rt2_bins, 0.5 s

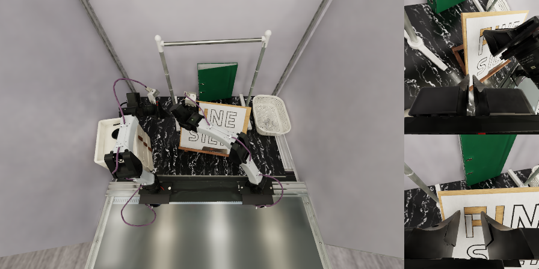R 419 69 273, 95 -20 -24, -21 -98 -3, 42. L 364 219 280, 51 -73 -45, -57 -69 45, 4. Camera -175 0 959, 51 2 -86, 0 -100 -2

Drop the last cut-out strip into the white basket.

0 128 128 128 127 129 129 128 128 128 128 128 128 128 242
